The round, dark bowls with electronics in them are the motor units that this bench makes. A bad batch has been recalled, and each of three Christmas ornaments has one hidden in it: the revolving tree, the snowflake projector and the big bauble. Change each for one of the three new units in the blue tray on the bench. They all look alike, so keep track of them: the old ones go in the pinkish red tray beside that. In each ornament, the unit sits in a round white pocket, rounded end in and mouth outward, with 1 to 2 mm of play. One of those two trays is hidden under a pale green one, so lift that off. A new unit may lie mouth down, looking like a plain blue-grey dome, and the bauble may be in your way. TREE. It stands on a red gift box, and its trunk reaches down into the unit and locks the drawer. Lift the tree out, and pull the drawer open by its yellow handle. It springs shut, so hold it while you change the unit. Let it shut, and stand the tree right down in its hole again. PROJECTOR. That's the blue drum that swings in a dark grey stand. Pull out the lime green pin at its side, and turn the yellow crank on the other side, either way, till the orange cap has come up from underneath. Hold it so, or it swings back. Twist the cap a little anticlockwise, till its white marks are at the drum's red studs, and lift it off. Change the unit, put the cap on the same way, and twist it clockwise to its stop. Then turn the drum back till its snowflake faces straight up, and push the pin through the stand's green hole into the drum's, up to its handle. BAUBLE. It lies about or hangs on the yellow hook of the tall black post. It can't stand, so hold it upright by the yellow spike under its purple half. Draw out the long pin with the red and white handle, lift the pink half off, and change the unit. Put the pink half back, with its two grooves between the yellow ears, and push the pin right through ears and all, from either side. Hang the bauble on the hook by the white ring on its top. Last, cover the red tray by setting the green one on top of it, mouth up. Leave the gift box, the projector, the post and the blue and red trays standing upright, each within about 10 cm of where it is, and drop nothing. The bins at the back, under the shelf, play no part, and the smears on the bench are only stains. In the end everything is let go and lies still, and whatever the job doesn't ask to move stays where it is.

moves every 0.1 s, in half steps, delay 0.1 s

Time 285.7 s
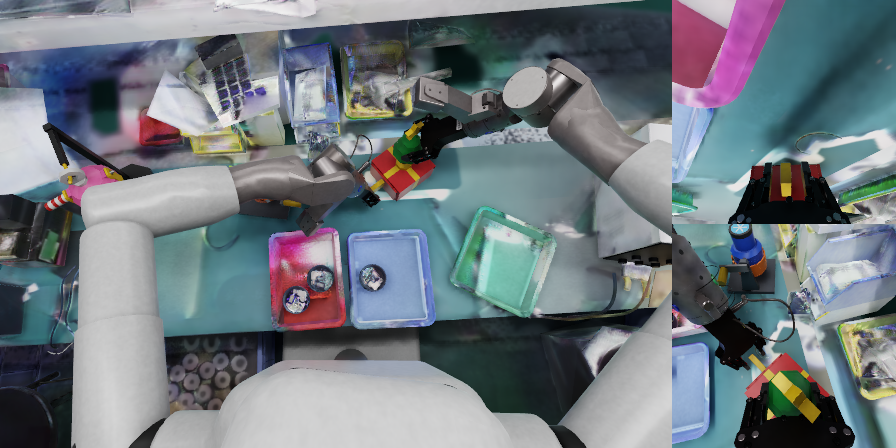C574 R536681343436577508511500599050e613601271 L519711328531592523439501579034e430619285

R505516499
R505514499
R505514499
R505514499
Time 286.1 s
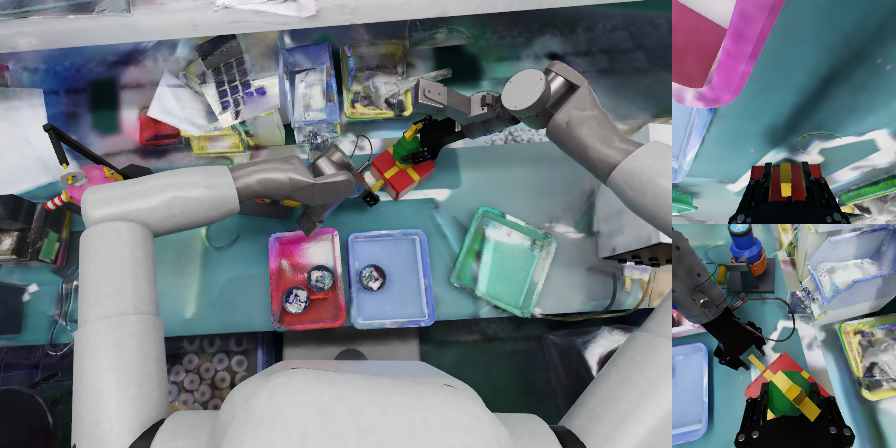C574 R535682343436577508511499599050e613602271 L519711328531592523439501579034e430619285

R505516499
R505516499
R505516499498500499490
R507516500
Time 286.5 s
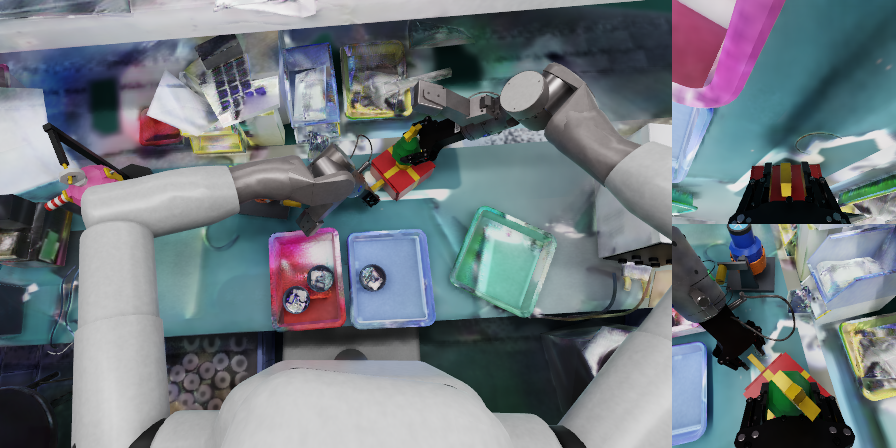C574 R535683343436576508511500599050e613603271 L519711328531592523439501579034e430619285

R507518500
R505514499
R505514499498502499490
R505514499
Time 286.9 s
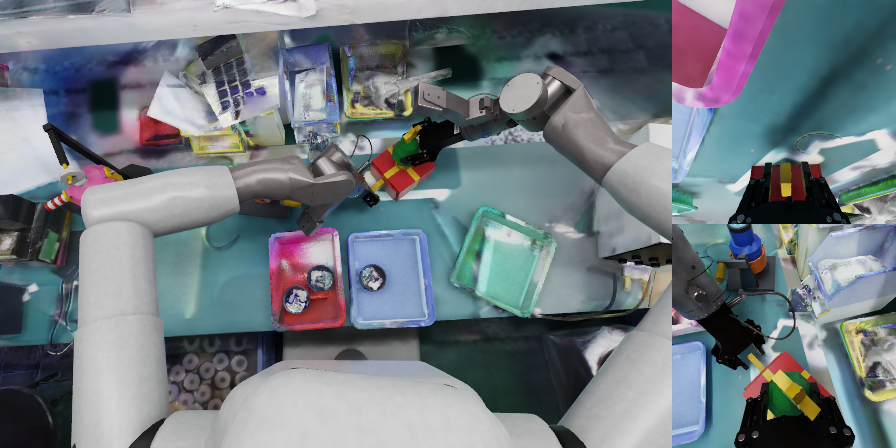C574 R535684343436576507511500599050e612603271 L519711328531592523439501579034e430619285

R505516499
R505516499
R505516499
R505516499
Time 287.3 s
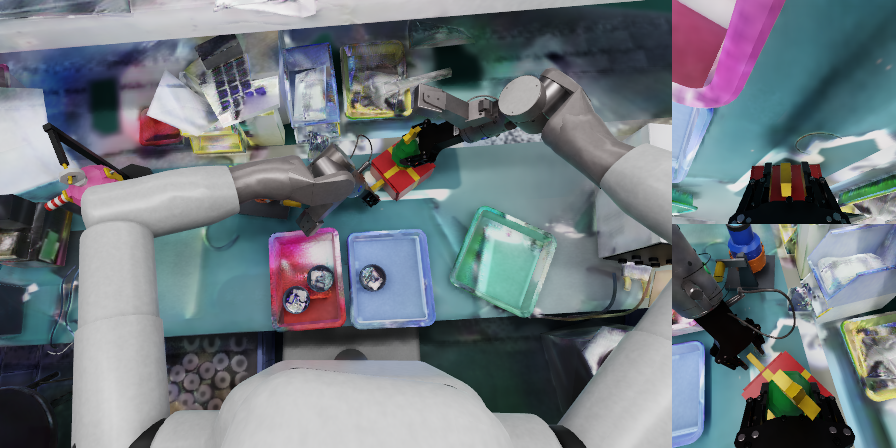C574 R535686343435576507511500599050e612604271 L519711328531592523439501579034e430619285

R505516499500500500490
R505514499501500503490
R505512499
R507508500
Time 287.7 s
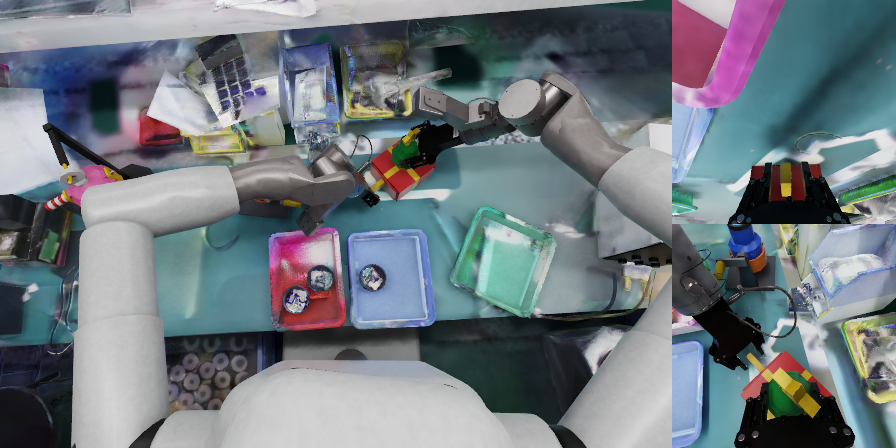C574 R535687343434575508511499599050e612605271 L519711328531592523439501579034e430619285

R505508499
R505508499
R505508499
R505506499
R505506499
R505506499
R505506499
R505506499499502497521
R505506499499502497521
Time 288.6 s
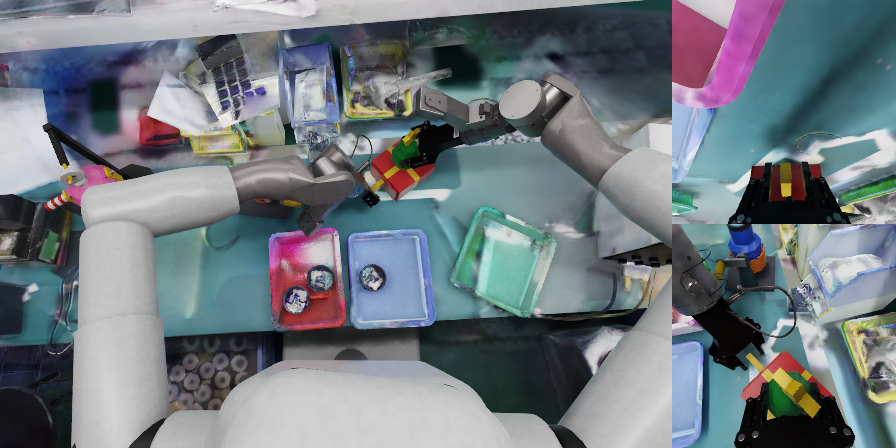C574 R535687343434575508511499599051e612605271 L519711328531592523439501579034e430619285

R504504498498500499518
R498500499500498500505
hold
hold
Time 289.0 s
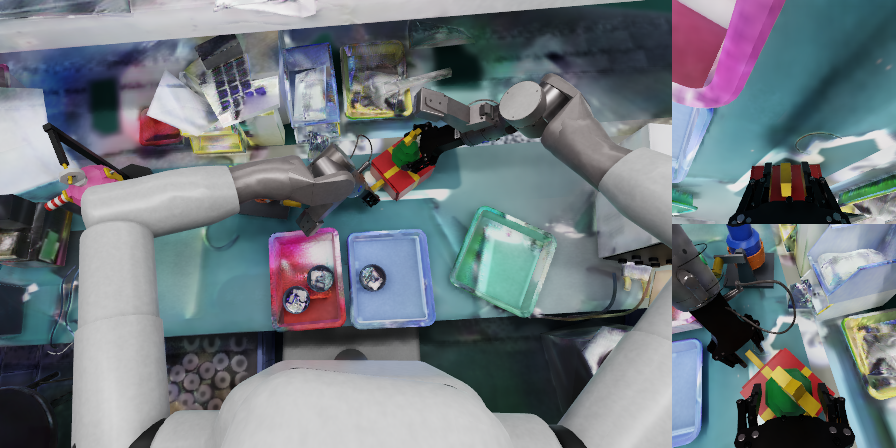C574 R536688343435575508512500599070e613605271 L519711328531592523439501579034e429619285

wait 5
R517480498 L490472494
R533460496 L482446487
R544450500 L467424490503490490500
R542450499 L456418493504482481500
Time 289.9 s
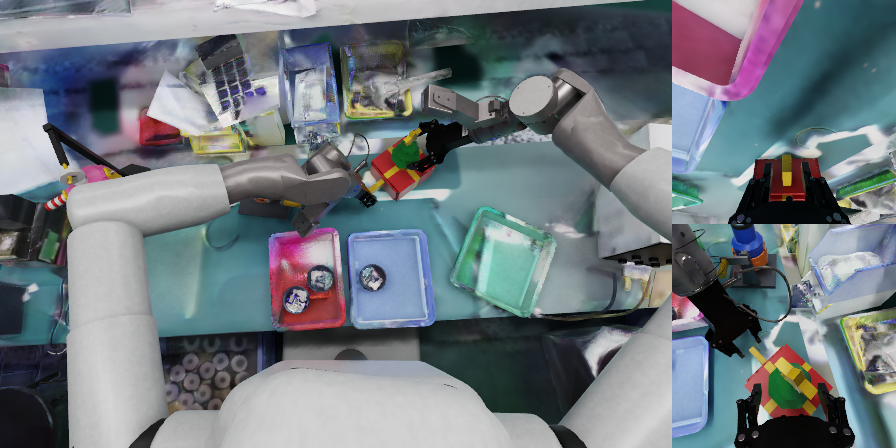C574 R540683342435575507511500599070e615603269 L516705326531592523438502578034e424617283

R531426495498502499500 L441426494502476476500
R518400489 L439430494502472473500
R500420496500500500467 L459460495500484484500
R494456499500500500467 L487484499
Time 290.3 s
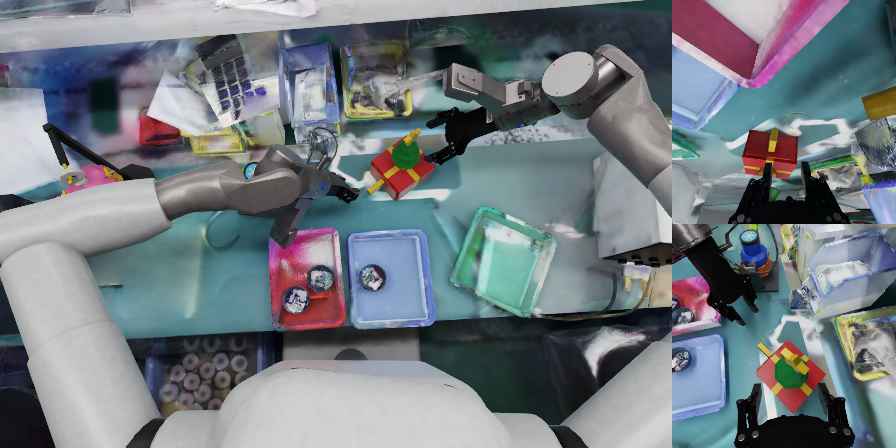C574 R545669340436576506512502599065e619598264 L505691324541587529427512567034e407614275

R493478496498500499477 L503494499
R492480498500500500493 L502496501
R492482498
R492484498
